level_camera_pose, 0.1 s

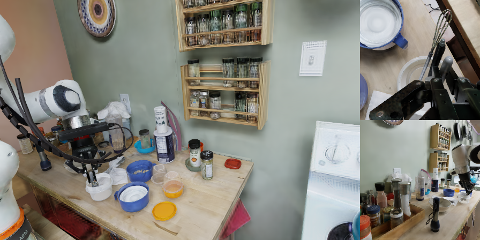R -343 424 627, 18 92 -35, -87 -1 -49, 11. Camera 516, -3 35 94, 100 8 0
R414606407518592465413499451011

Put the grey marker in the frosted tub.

R414606408519591464412500453000
